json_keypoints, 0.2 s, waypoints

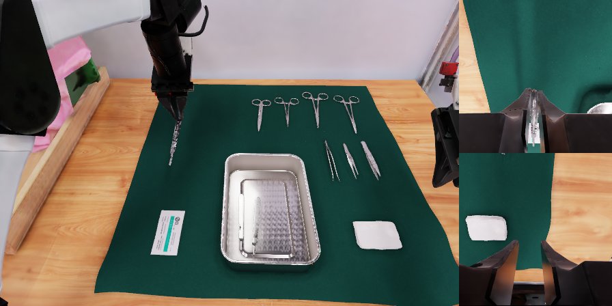R 254 -349 119, 36 1 -93, 2 -100 -1, 28. L 446 114 105, 29 -2 -96, 1 -100 2, 9. Camera -69 -10 494, 71 2 -70, 2 -100 -1
{"right": {"points": [210.8, -351.2, 231.1, 253.3, -325.4, 119.2, 254.0, -373.4, 118.8]}, "left": {"points": [411.6, 116.2, 219.4, 446.2, 99.2, 104.9, 445.9, 128.4, 104.2]}}

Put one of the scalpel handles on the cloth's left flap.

{"right": {"points": [210.7, -351.1, 231.1, 253.4, -325.1, 119.4, 254.2, -373.5, 118.9]}, "left": {"points": [439.5, 137.0, 190.2, 471.3, 120.1, 75.3, 471.9, 140.1, 74.2]}}
